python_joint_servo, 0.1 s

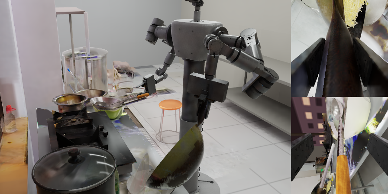R joints 30 -68 -78 -73 10 -61 107, 31 -550 160, 98 -1 -22, -22 -4 -97, 72. L joints -148 -52 130 -94 -68 113 -57, 541 499 434, 3 -11 -99, 28 -95 11, 34. Torso joints 414. Base. Head -15 48. Camera 1556 1255 969, -62 -70 -34, -75 66 0
right.servo_j([0.518, -1.181, -1.366, -1.276, 0.169, -1.058, 1.865])
right.gripper.move(0.072)
left.servo_j([-2.592, -0.913, 2.273, -1.635, -1.193, 1.973, -0.991])
left.gripper.move(0.034)
torso.move(0.414)
base.move(0.000, 0.000, 0.000)
head.move(-0.260, 0.835)

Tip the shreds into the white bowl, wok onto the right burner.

left.servo_j([-2.627, -0.989, 2.300, -1.609, -1.143, 2.034, -1.018])
left.gripper.move(0.000)
head.move(-0.259, 0.833)
